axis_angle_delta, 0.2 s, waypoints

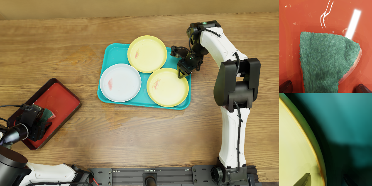R 414 -154 21, -25 25 -93, 60 -72 -36, 24. L 220 445 20, 49 -26 -83, -45 -89 1, 58. Camera 66 35 788, 33 1 -94, -2 -100 -1

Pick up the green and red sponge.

right position: -0.1 0.2 -0.2; rotation: 0.83 0.12 -0.55 1.2; gripper: 2.0
left position: 0.0 0.0 0.0; gripper: 5.4
